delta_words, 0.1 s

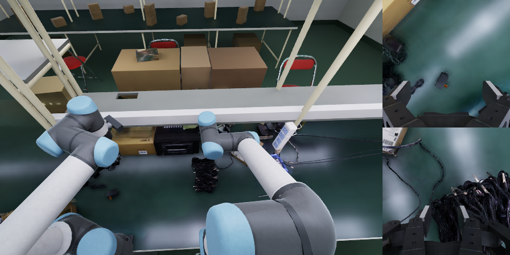R 111 795 505, 17 99 2, -26 7 -96, 33. L -355 650 418, 0 100 1, 78 1 -63, 85. Camera 967, 0 75 66, 100 0 0

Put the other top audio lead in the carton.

R left 50 up 8 near 29 tipaway 1 ccw 8 tipright 8 L right 0
